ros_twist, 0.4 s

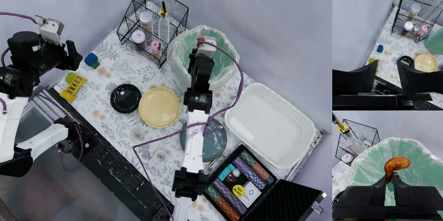R 568 71 239, 77 54 -35, 57 -82 -2, 17. L 247 411 300, 75 33 -57, 40 -91 1, 59. Camera 188 -95 963, 18 16 -97, 66 -75 0

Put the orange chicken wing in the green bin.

right_twist: {linear: {x: -0.001, y: 0.003, z: 0.002}, angular: {x: 0.00, y: -0.01, z: 0.02}}
right_gripper: {position: 0.000}
left_twist: {linear: {x: 0.000, y: 0.000, z: 0.000}, angular: {x: 0.00, y: 0.00, z: 0.00}}
left_gripper: {position: 0.059}
